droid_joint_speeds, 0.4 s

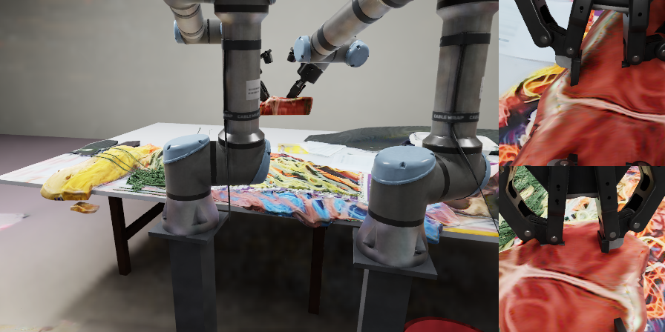R joints -54 -94 -108 -47 118 -50, 467 82 271, -1 57 -82, 100 2 0, 33. L joints -69 -83 -109 -87 60 106, 460 138 266, 4 -51 -86, -99 -11 2, 32. Camera -728 -120 425, 92 26 -31, 27 -96 0

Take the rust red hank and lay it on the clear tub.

[0.00, 0.00, 0.00, 0.00, 0.00, 0.00, 1.00, 0.01, 0.01, 0.02, -0.03, 0.00, 0.01, 0.18]
